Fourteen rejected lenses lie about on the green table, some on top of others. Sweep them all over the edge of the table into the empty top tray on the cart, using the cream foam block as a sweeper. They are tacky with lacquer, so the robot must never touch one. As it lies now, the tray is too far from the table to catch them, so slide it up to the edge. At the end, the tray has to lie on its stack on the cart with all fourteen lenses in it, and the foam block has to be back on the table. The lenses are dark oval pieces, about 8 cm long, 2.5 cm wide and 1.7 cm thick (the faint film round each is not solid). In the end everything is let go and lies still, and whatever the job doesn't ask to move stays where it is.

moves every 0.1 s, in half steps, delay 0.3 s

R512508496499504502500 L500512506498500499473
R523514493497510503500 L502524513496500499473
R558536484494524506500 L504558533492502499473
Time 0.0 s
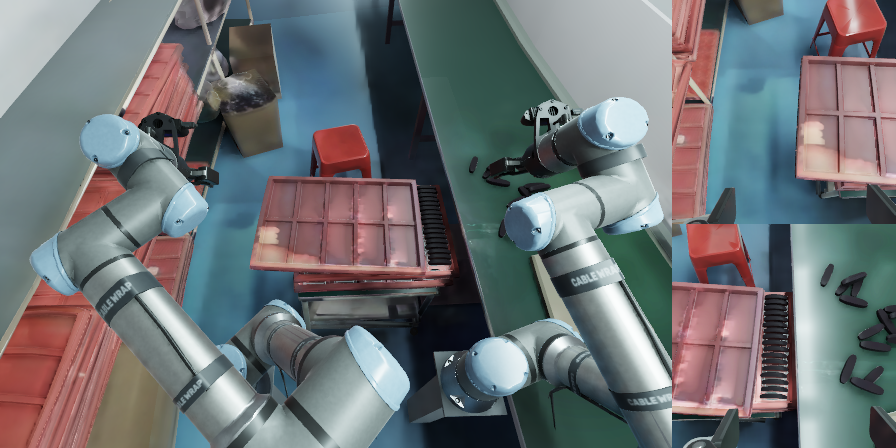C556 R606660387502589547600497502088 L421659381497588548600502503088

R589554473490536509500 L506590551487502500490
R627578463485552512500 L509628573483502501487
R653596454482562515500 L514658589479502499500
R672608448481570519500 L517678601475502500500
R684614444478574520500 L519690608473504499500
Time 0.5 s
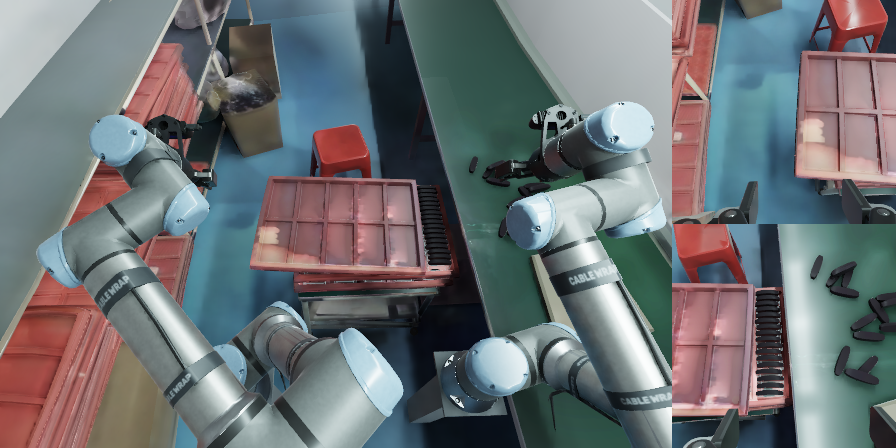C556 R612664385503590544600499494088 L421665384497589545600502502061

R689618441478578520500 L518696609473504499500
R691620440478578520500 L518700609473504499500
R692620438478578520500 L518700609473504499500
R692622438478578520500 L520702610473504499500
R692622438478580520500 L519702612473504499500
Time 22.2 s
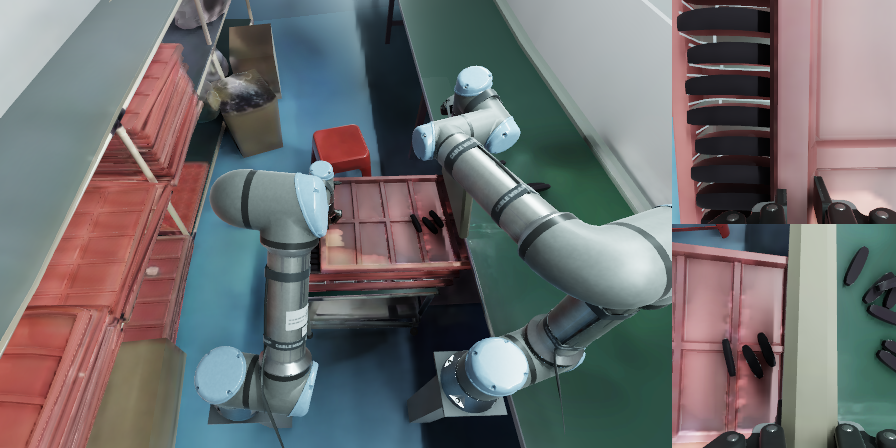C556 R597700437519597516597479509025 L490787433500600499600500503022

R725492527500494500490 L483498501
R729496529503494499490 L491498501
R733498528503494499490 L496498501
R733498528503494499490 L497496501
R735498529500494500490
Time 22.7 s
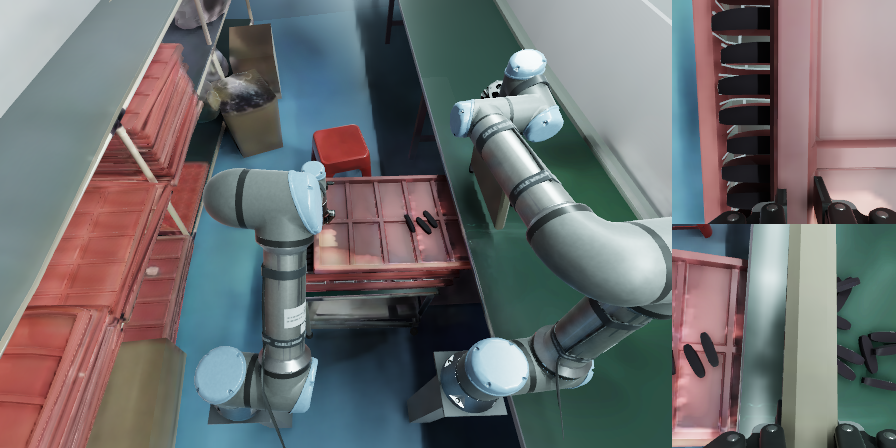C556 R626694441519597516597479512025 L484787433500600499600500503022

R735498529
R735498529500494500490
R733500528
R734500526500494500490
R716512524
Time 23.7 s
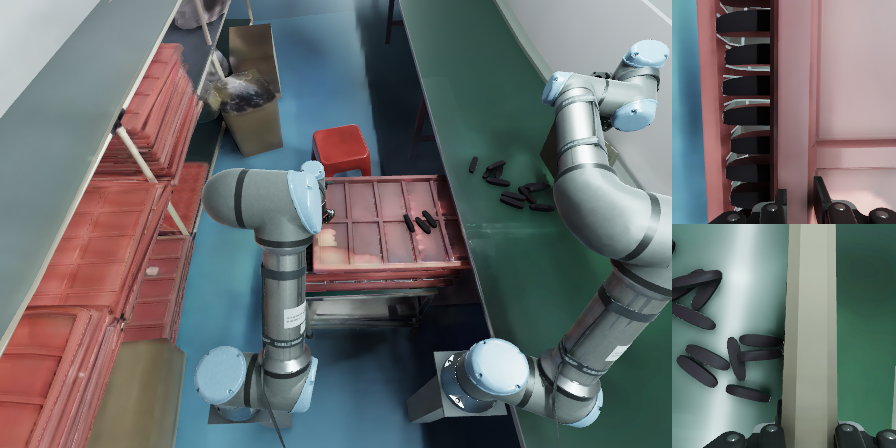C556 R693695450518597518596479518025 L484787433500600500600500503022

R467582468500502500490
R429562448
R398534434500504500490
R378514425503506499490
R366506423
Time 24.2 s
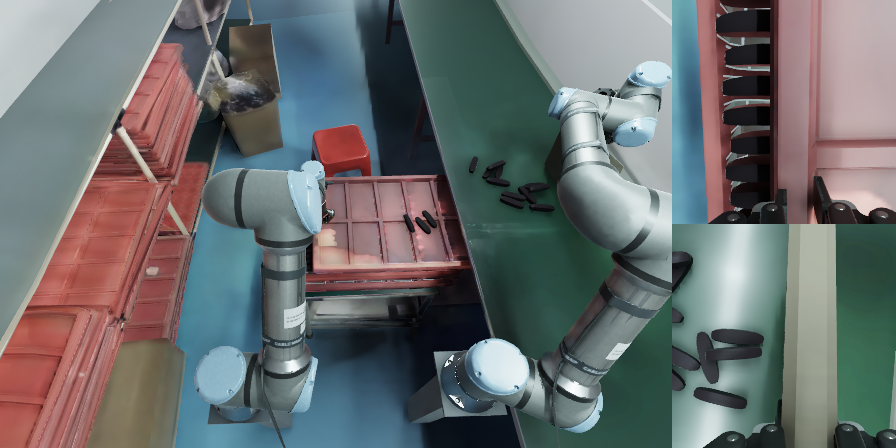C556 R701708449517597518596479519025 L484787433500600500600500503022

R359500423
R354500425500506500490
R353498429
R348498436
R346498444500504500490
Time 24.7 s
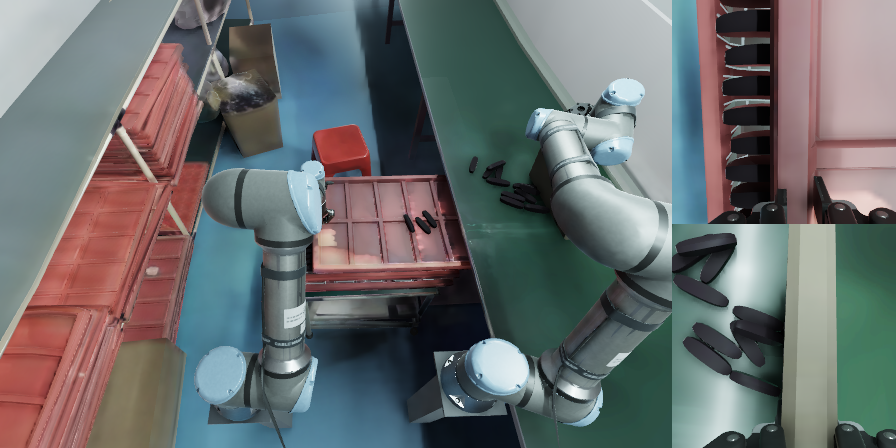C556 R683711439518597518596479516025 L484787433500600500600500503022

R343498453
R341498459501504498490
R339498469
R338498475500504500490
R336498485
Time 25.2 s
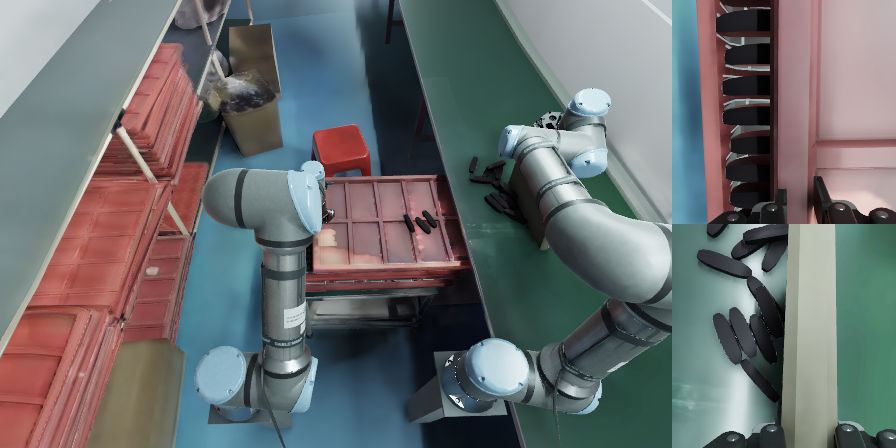C556 R662711430518597517597480515025 L484787433500600500600500503022

R336498491
R335500501
R335500508
R336500516503502499490
R336498523
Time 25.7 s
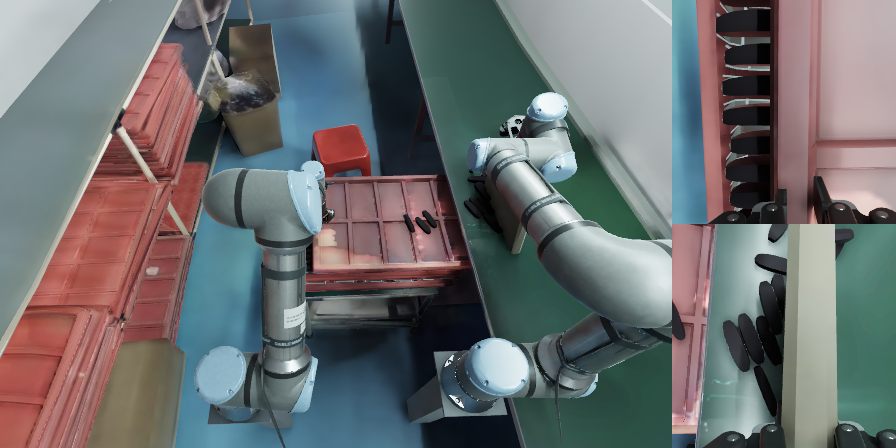C556 R635711427518597516597479513025 L484787433500600500600500503022

R338498530
R339498534
R353498535
R367500531
R406500523
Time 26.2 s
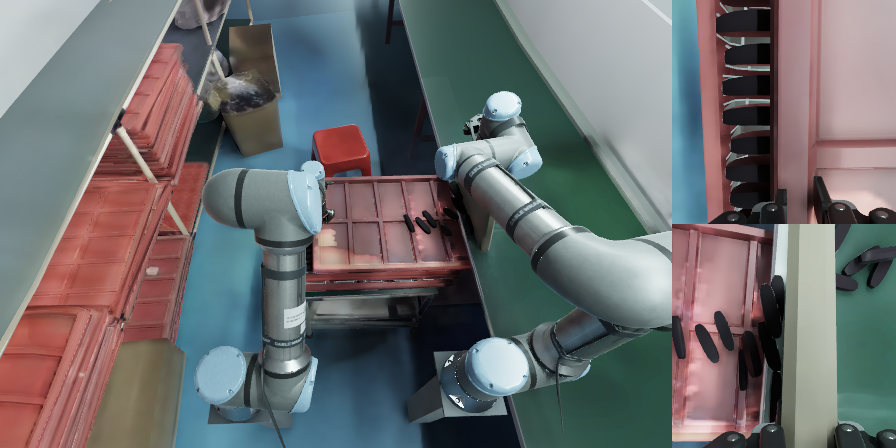C556 R611711429519597517597479512025 L484787433500600500600500503022

R438500515
R465498509
R484498505
R493498502
hold
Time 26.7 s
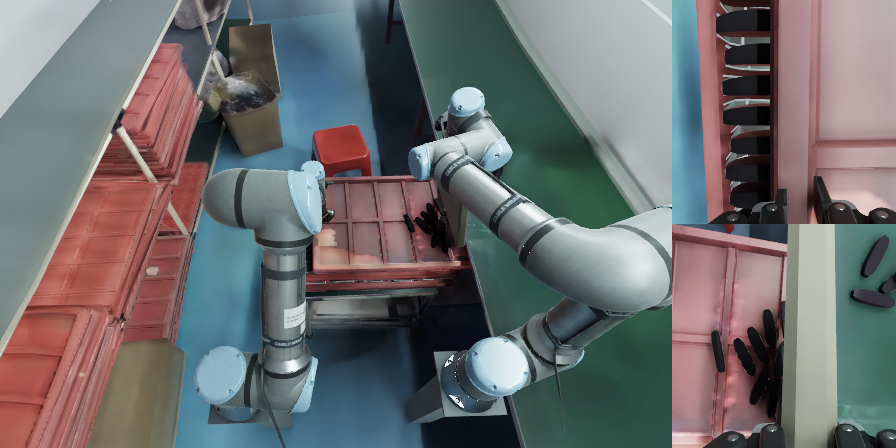C556 R594711433519597517597479512025 L484787433500600500600500503022

R504500499
R507500498
R507500498
R507500498
R507500498
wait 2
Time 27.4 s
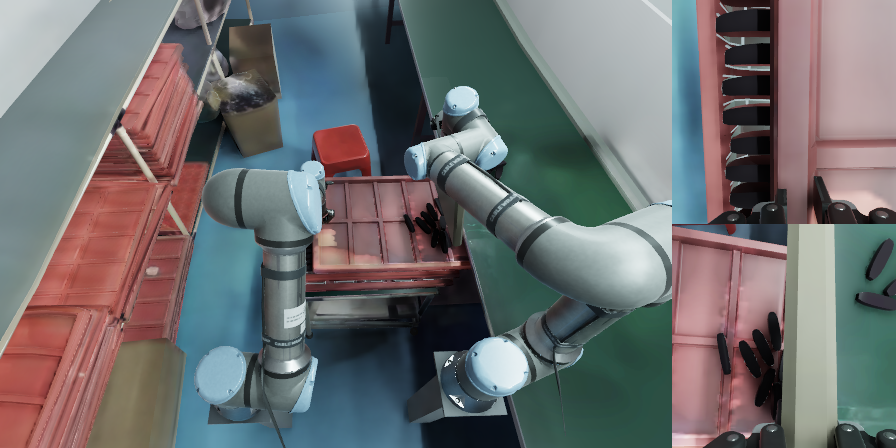C556 R591711434519597517597479512025 L484787433500600500600500503022

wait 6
R497478501 L494500500
R497454501 L490500499
R507414511500496500490 L475500498
R515378518500494500490 L461500497
R550390553500482500490 L450500498
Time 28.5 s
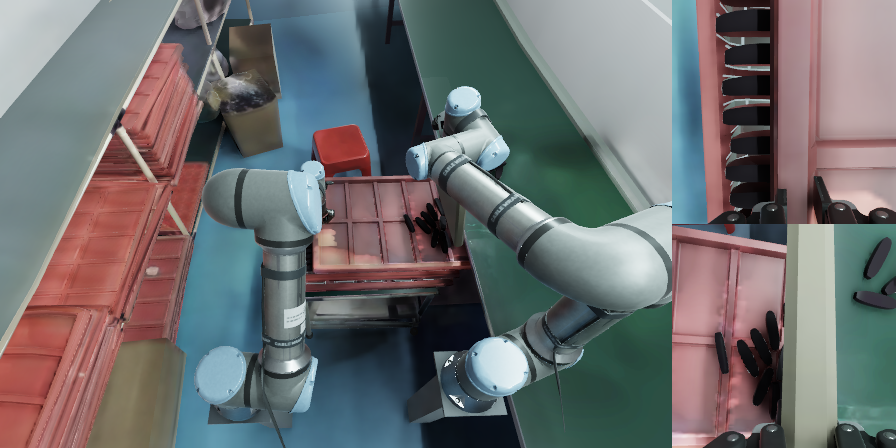C556 R592711434519597517597479512025 L484787433500600500600500503022

R582412583500470500490 L442500497
R612444612500460500490 L448504497
R633472631498452499490 L456506498
R647486645501448498490 L471506499500500500539
R655494654501446498490 L481506500500500500539
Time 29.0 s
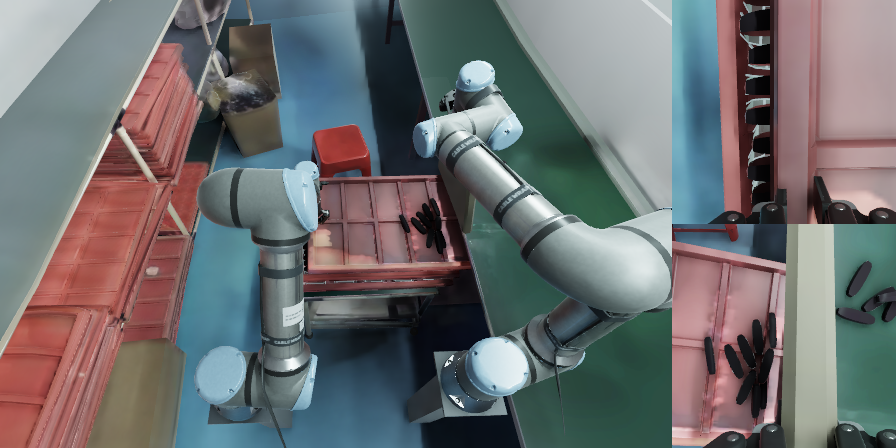C556 R596696439518597519596479518025 L479787433500600500600500503022

R661500656501444498490 L489504501500500500539
R662502658501444498490 L494504500500498500539
R664504659501444498490 L496494499500498500528
R666504659501444498490 L499486497500498500514
R668506658501444498490 L499458497
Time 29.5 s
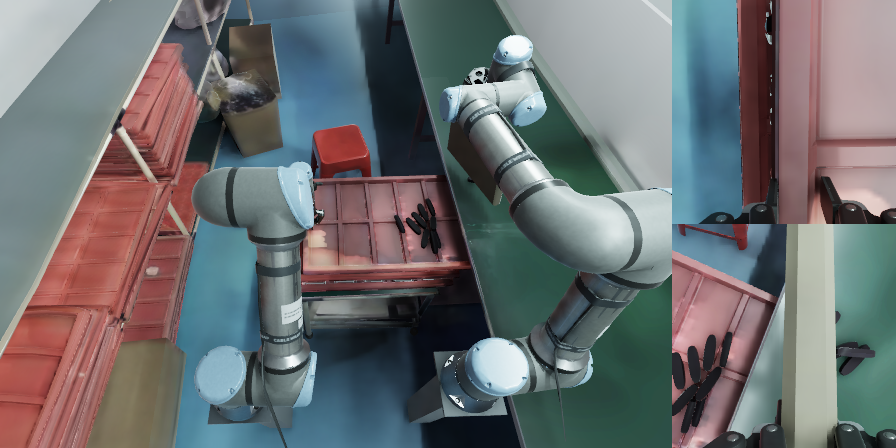C556 R617693460513597522588479543025 L474787433500600500600500503040

R669506656501444498490 L499430497
R654520643500448500490 L501396498501500498500
R641536628500454500490 L501370498499500496500
R605568595498466499490 L506344500500500487527
R575594565497476501490 L510326501501500479528
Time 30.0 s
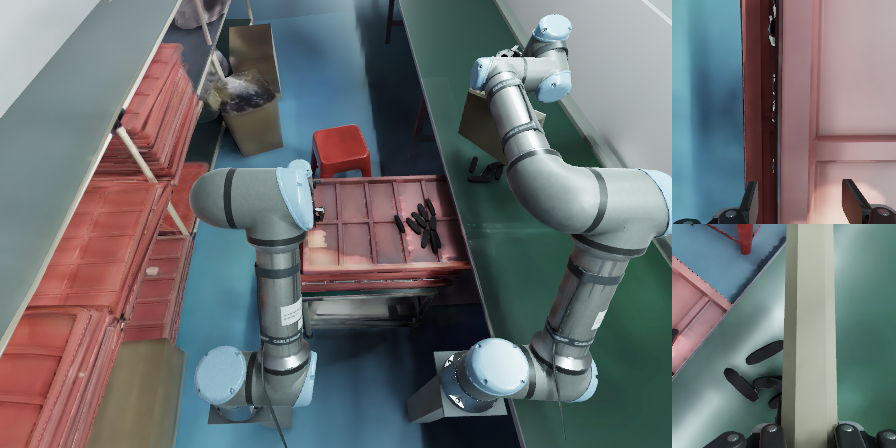C556 R641693485506596526572478566025 L474783433500600500600500504061

R538604525497484501490 L517310499503500467528
R511604493497490501490 L522296499501500458527
R479580451497492501490 L526286498502500450512
R454560417497492501490 L528280497502500444500
R431530392 L531276496503500440500
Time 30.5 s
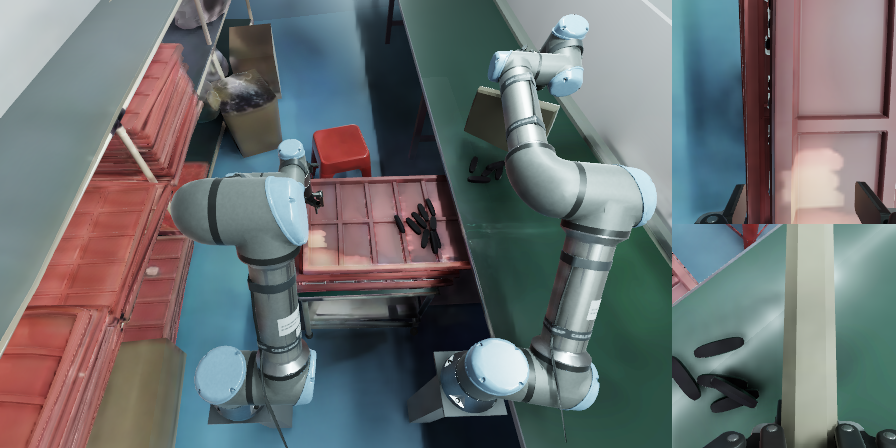C556 R655702498501597526559478578025 L475761432508600500600492504082

R414514378 L533274496504500438500
R401506374500502500490 L531282496503500440500
R393502373500508500490 L528292497504500444500
R385502379500516500490 L524318498503500453500
R378502385500522500490 L522342499503500459500
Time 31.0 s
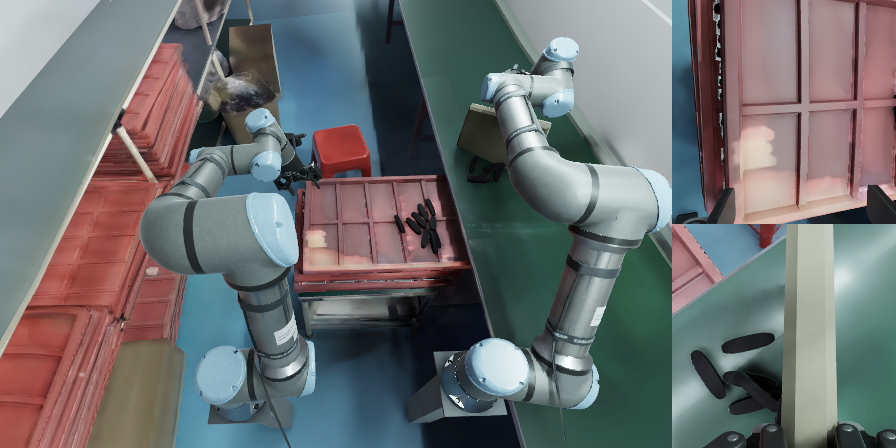C556 R650711488500597525557480580025 L479732432533594500594467504088

R369502395500530500490 L515380499502500469500
R364502403501536498490 L513410500502500475500
R356500413501544498490 L506442500501500484500
R352500420501552498490 L504466499501500490500
R348500432500560500490 L502480501
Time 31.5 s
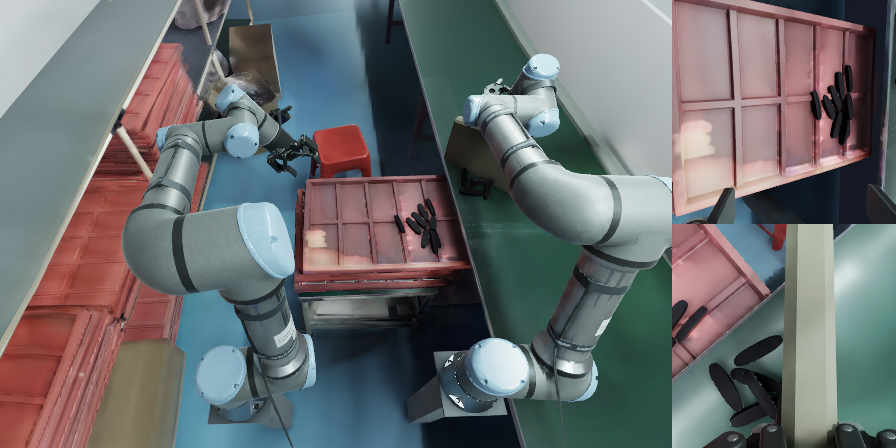C556 R630711469502597525563480575025 L483703432557582502582443503088

R343500441500566500490 L500490500
R340500448500568500490 L500494500
R338500454500570500490 L500496500
R354500457501554498490
R370500460501538498490
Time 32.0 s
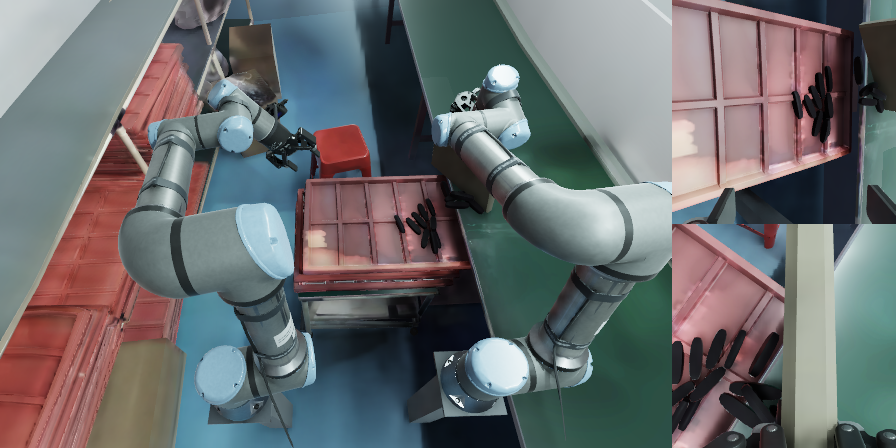C556 R610711458508597523579480557025 L484698432562579502579438503088

R409500469501522498490
R441500480501512498490
R468500487
R485500493
R495500496
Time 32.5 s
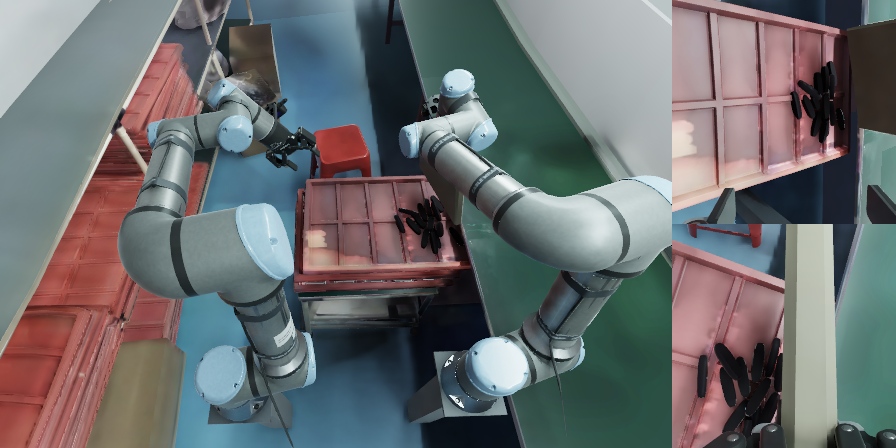C556 R587711452515597520592479532025 L484697432562579502579438503088

hold
hold
hold
hold
hold
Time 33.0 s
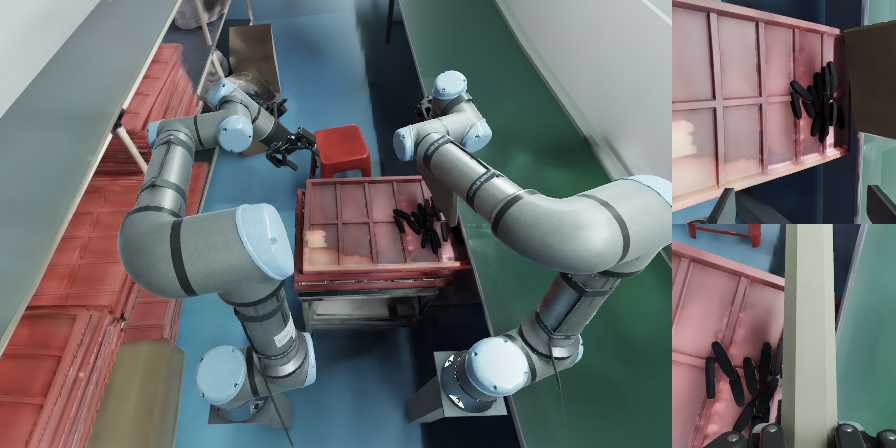C556 R584711451516597520593479530025 L484697432562579502579438503088

R518476498
R535450495
R548450459505504485490
R555456424507506473490
R557480388510510457490
R553502362511512449490
R556518348513514443490
R556528341514514439490
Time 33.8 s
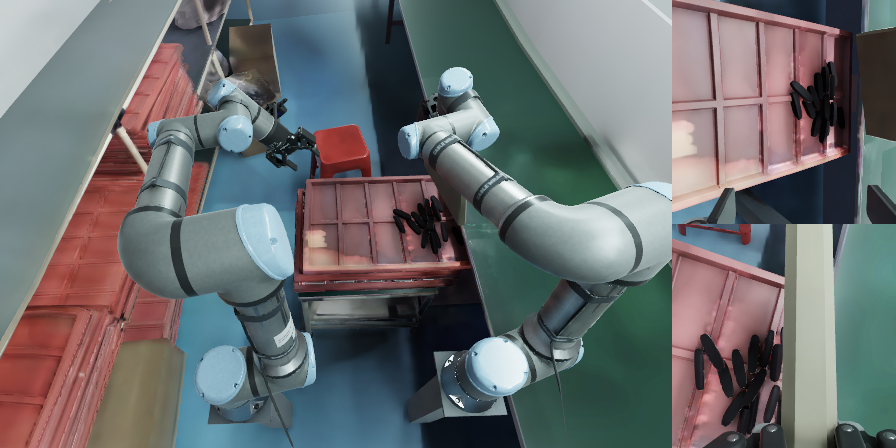C556 R589706446521596521592474529025 L484697432562579502579438503088

R559538343514514439490
R563546344515514437490
R564554347515514437490
R564562348515514436490
R556576352516510434490
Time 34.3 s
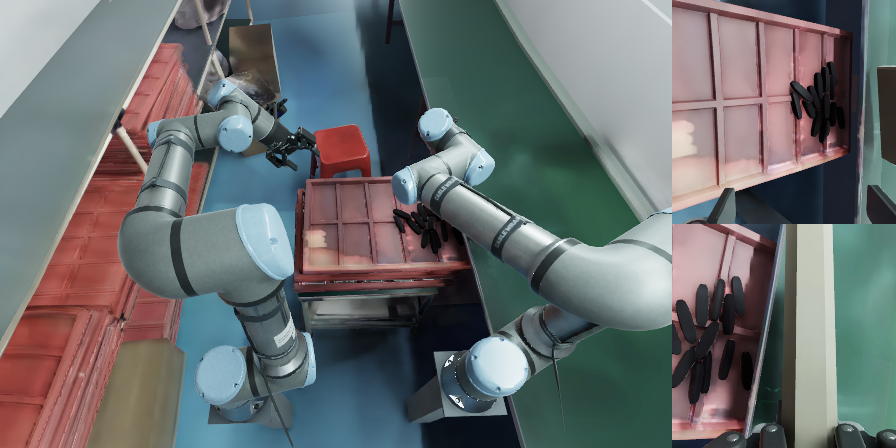C556 R596708426546586523584449521025 L484697432562579502579438503088

R547588355517508430490
R537606360517504425490
R527620363515500423490
R521636368515498418490
R518646371516496417490
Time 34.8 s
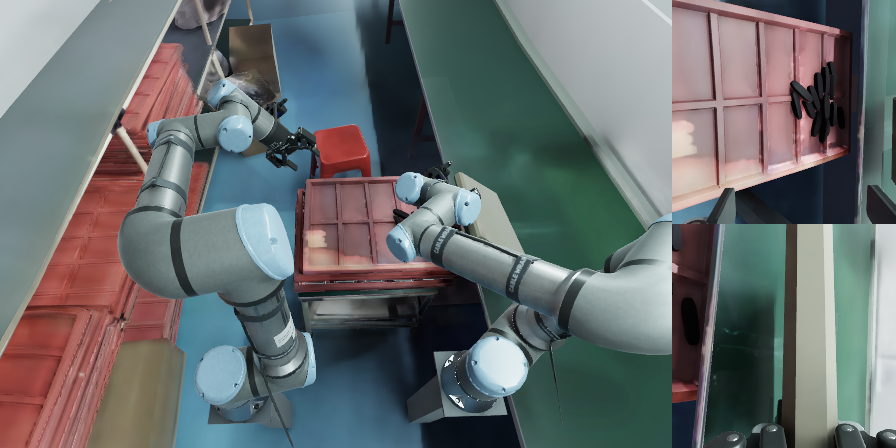C556 R606719400576561524560421510025 L484697432562579502579438503088

R524648379514494420490
R528646387513494424490
R528626412510494440490
R524608434509496454490
R519580458506498470490
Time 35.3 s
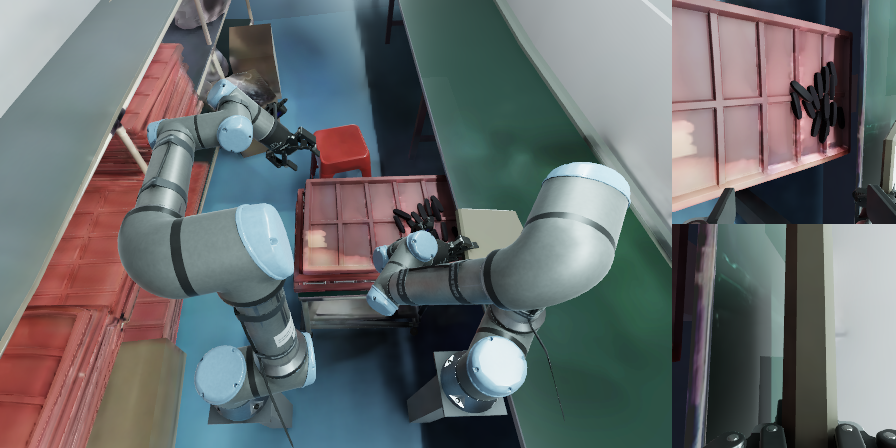C556 R608741381593524527524403504025 L484697432562579502579438503088

R513560475504500482490
R507538485501500490490
R503522492
R501512496
R501506498
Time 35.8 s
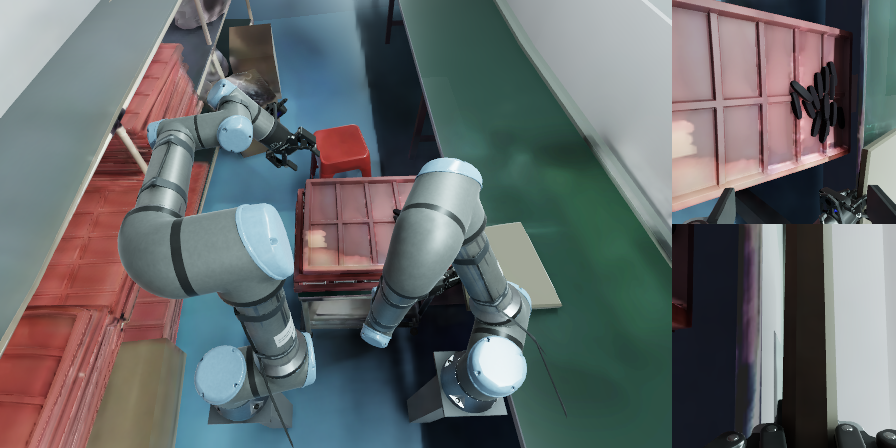C556 R611755372595502530502400500025 L484697432562579502579438503088

R501504498
hold
hold
hold
hold
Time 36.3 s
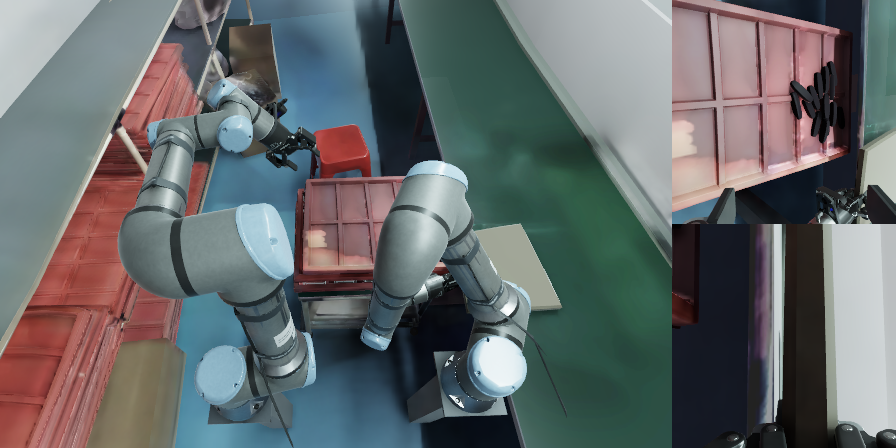C556 R612758371595500530500400500025 L484697432562579502579438503088

R498500499500500500540
R497500501500500500540
R489498501500500500540
R481496500500500500540
R452490499500500500540
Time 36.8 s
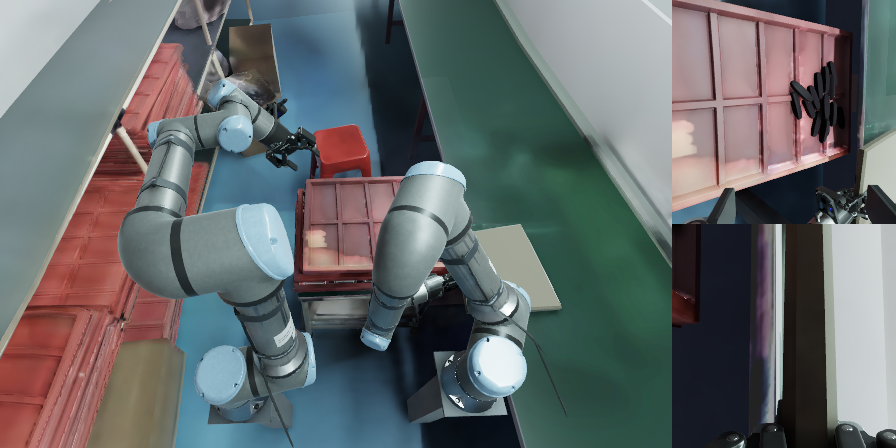C556 R612758371595500530499400500025 L484697432562579502579438503088

R425484498500500500540
R423460497501500503532
R427440497501500503522
R460426499499500502522
R490420499500500500513
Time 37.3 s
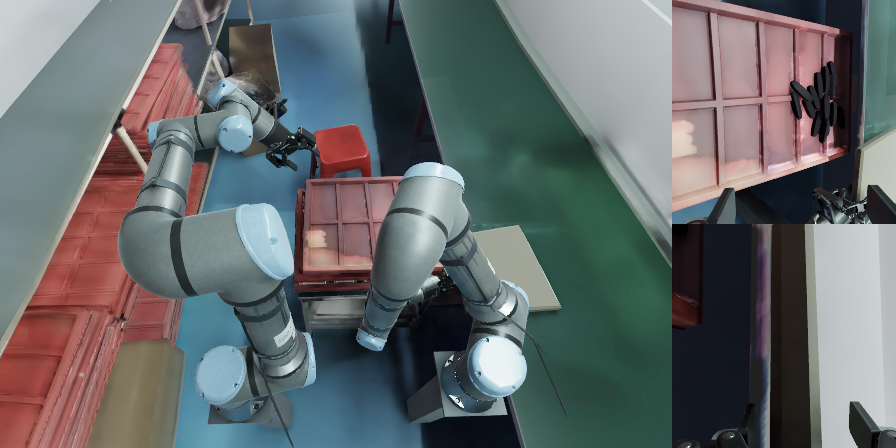C556 R607757371595499530499400500066 L484697432562579502579438503088

R529436501
R558456503
R583474503
R598486504
R604492504
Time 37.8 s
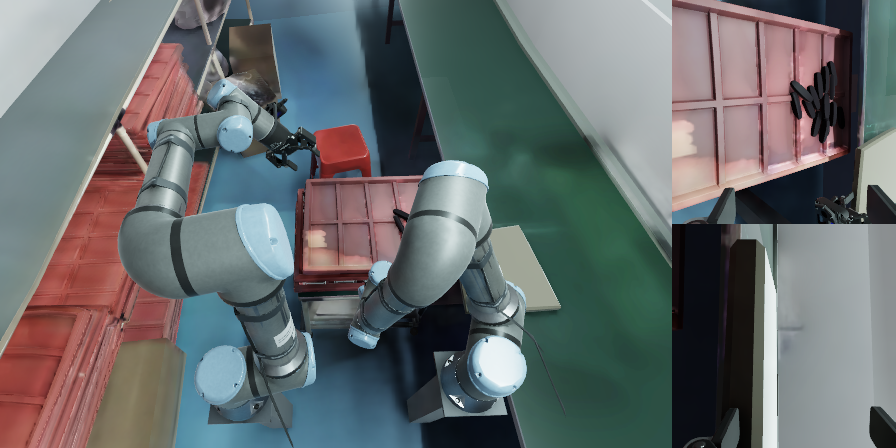C556 R602748370595500530500400500087 L484697432562579502579438503088

R608496505
R592498504
R575498502
R532480500
R492462499
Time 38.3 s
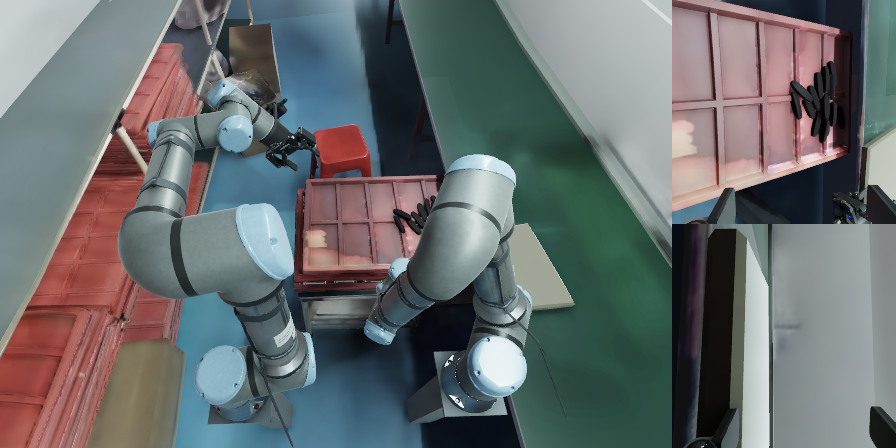C556 R616745371595499530499400500087 L484697432562579502579438503088

R456440498
R431424498
R429428497
R437438498
R456456498
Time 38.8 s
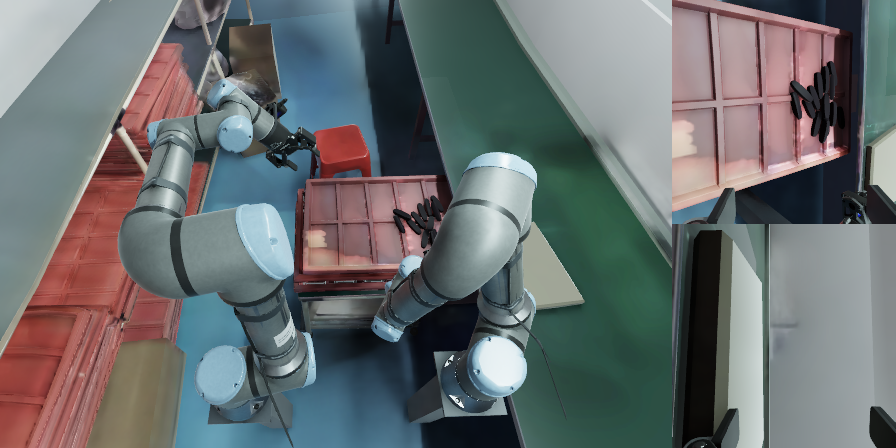C556 R619742371596499530499400500087 L484697432562579502579438503088

R473472497
R485484499
R494492500
R498496499
hold
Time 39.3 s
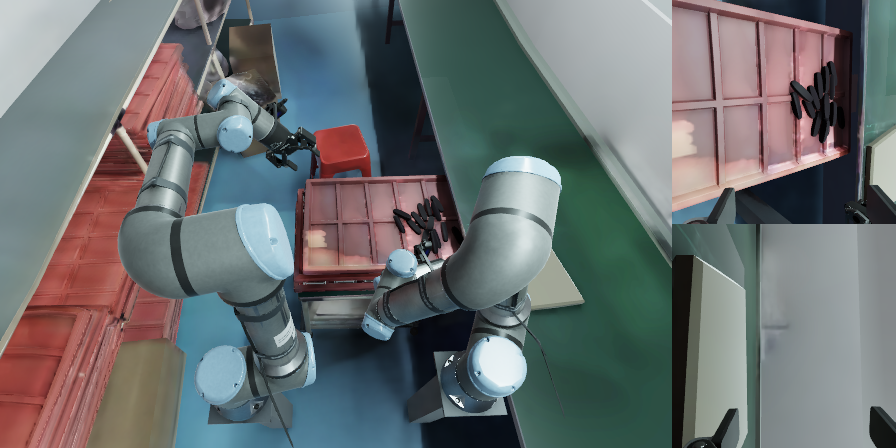C556 R611734371595499530499400500087 L484697432562579502579438503088

hold
hold
hold
hold
hold
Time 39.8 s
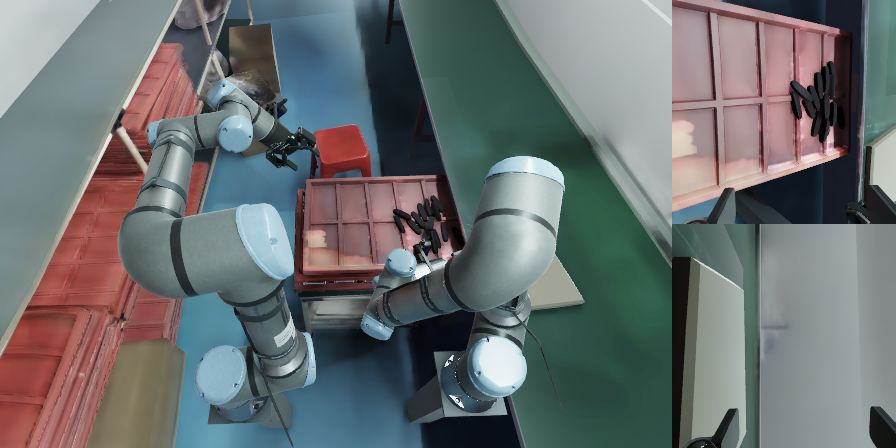C556 R611733371595500530499400500087 L484697432562579502579438503088

hold
hold
hold
hold
hold
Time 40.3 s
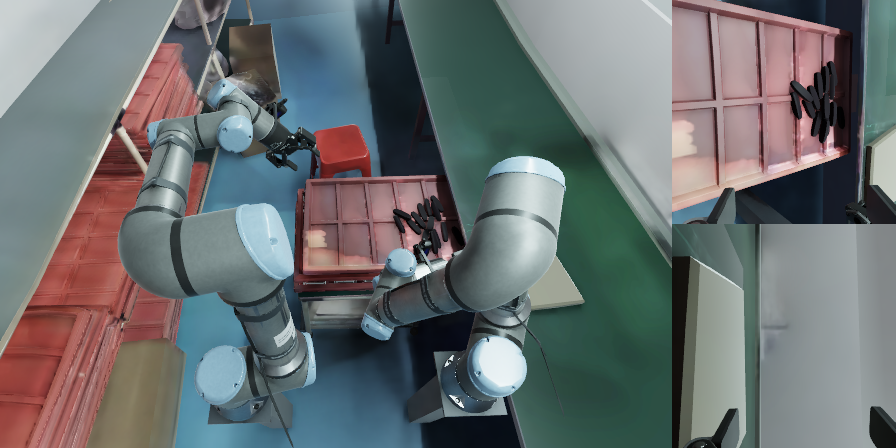C556 R611733371595500530500400500087 L484697432562579502579438503088

hold
hold
hold
hold
hold
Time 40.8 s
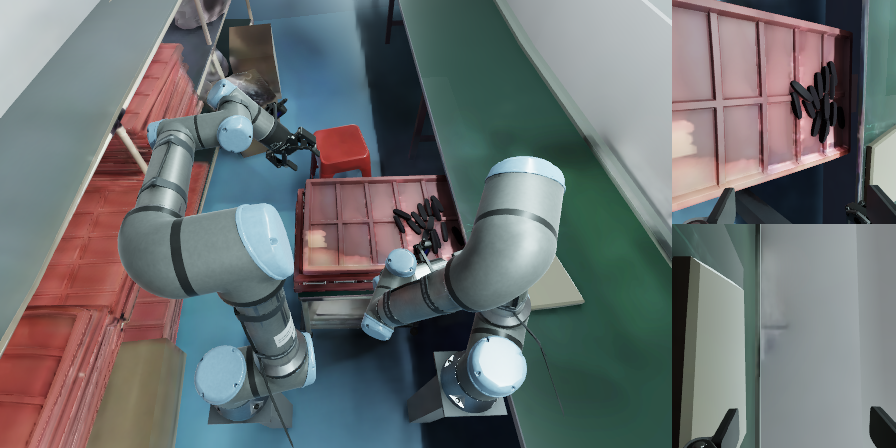C556 R611733371595500530500400500087 L484697432562579502579438503088

done
